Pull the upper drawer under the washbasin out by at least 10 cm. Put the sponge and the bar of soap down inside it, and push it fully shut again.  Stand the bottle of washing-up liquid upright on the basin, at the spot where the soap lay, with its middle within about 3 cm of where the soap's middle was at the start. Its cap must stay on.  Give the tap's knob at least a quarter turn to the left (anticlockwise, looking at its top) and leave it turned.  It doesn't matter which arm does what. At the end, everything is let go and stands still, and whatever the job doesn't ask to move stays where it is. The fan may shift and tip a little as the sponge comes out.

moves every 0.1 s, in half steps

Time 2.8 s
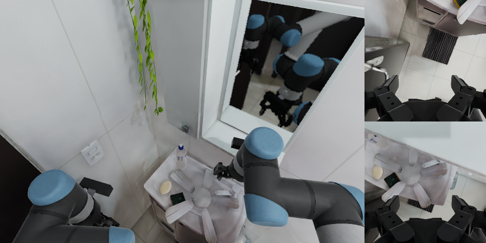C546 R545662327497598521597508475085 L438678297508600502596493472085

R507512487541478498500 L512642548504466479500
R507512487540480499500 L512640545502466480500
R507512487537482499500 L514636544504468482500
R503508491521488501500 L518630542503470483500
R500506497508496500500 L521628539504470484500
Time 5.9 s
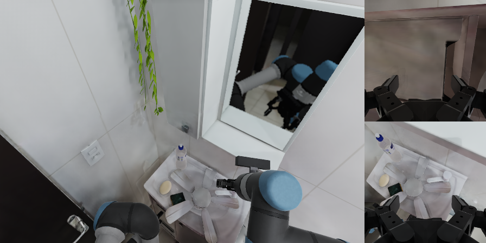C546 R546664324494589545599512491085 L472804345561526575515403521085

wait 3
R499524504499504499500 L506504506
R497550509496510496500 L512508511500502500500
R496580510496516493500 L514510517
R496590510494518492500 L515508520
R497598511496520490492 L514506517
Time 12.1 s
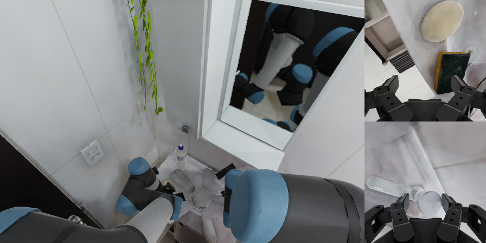C546 R565730352523592531581464546054 L482735339527596487589481541085

R497514492481432479500 L577462555472526512500
R498512490481432479500 L566468544478522509500
R498512490481432479500 L553474537482518507500
R500510489481432479500 L527486518492510503500
R500510489481432479500 L513494510497506503500
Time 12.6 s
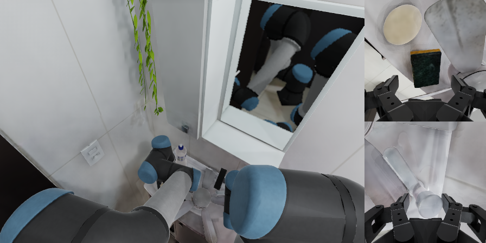C546 R565732351523592531538463585054 L493729346518594470595491531085

R498508490488456486500
R497506492494482494500
R497506492
R497506492
R497506492
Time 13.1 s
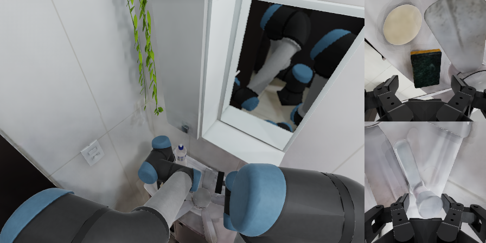C546 R565732351523592531525464590054 L494729347518594470595492531085

R497504492
R497504492
R497506492
R497506492
R497506492
R497504492
R497504492
R500502500 L506516494504496507500
R503498508 L508534489512492514500
R499488504 L511548483513490518495
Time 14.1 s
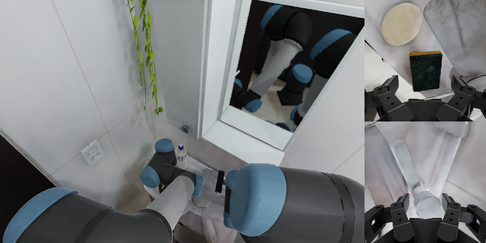C546 R566732352522593531525464590054 L495733345513596475594495533085

R494478494 L510550484512492514495
R490466487 L508548486506496508495
R490462485 L504548487
R478462474501510501500 L501536490
R500500500500500500500 L500500500
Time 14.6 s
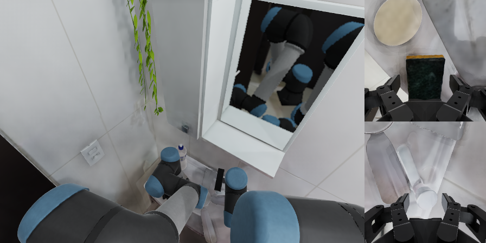C546 R563725350523593530527464589054 L496741344509597479594499535080

R500500500500500500500 L500500500
R507504504 L500484503
R494488492
hold
hold
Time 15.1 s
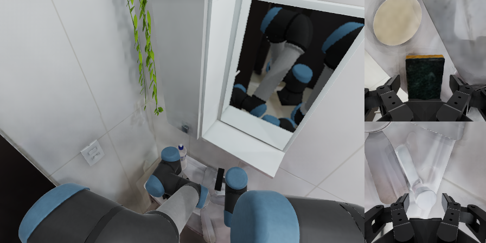C546 R564725351522593530526464590054 L496739344509597479594499535080

hold
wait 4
R484488482501510501500 L496500496503502497500
R470478465501520504500 L494500492504504496500
R454454447507540515500 L494502492
R449438440509552525500 L499504496
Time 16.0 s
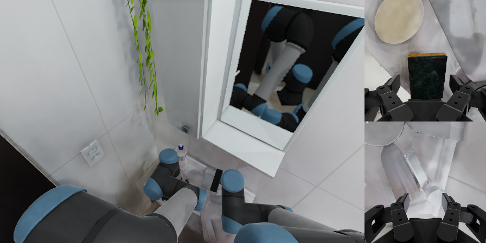C546 R558720344522593528542465583054 L496740343510597480594497533080

R452418440513558535500 L500510497
R458412446513556538500 L501516496
R468404455515554539500 L501520496
R474400461515554539500 L503520497
R480394469516552538500 L503520497
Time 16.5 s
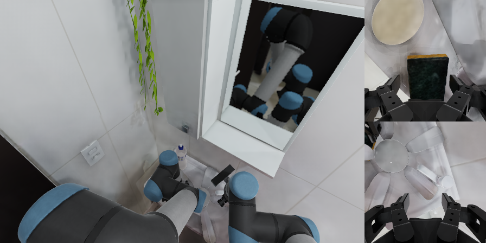C546 R550700332507595532582476552054 L496742342511598481594496533080

R482392472516552535500 L503518494
R487388476515554534500 L503516494
R488388478515554534500 L503514494
R490388479513554535500 L503512497
R488390480511554535500 L503510497
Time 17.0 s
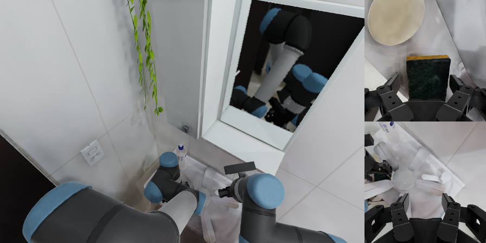C546 R547675326497591541599498511054 L496744342511598481594496533080

R493408485508546530500 L503508497
R493428487505536524500 L503506497
R498462493503518514500 L503506497
R499480499502508507500 L503504497
R501494501
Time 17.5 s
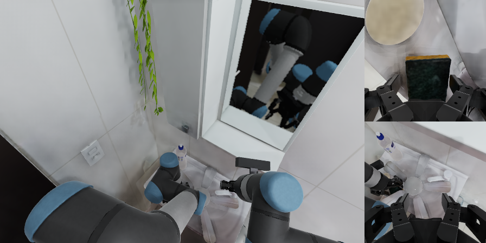C546 R545664324493589545599512491054 L496745342511598480594497533080

R500496503
R501496501
R500496503
hold
hold
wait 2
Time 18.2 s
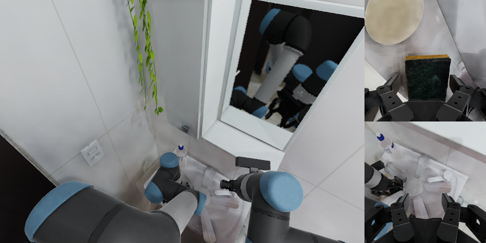C546 R545664324493589545599512491054 L496745341510597480594497533080

L500502500500500500460
L500502500500500500460
L500500500500500500460
L500500500500500500460
L500500500500500500460
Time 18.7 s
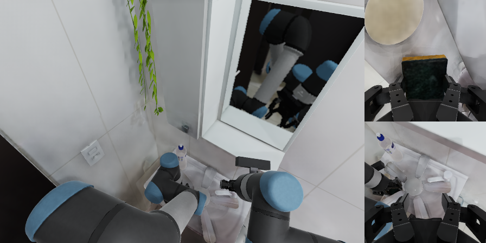C546 R545664324493589545599512491054 L496745341510597480594497533055

L500500500500500500460
L500500500500500500460
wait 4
L499486501
L497474500501498501490
L486466503510496501490
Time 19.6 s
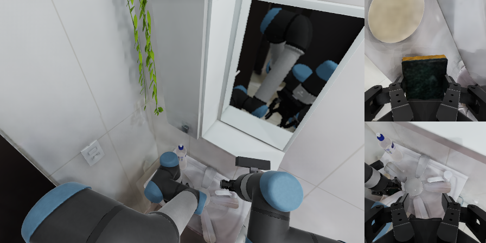C546 R546664324493589545599512491054 L496743341510598481594497534055

L476468505517492503490
L463472506521492501490
L461472506520490502490
L470482505513494501490
L487488504507496501490
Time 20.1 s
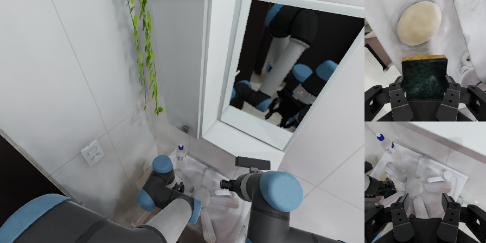C546 R546664324493589545599512491054 L490738342509599493592494538055

L496496504
L497496503
L497496503
L497496503
L497496503
L499498501
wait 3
L482492505508498500490
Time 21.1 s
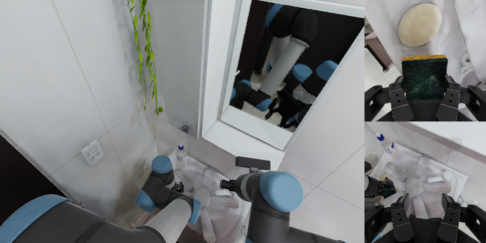C546 R546664324493589545599512491054 L489738342509599495592493539055

L462484508518494498490
L432478501524492498490
L416476495524490498490
L401484476518490495490
L395492465514488494490
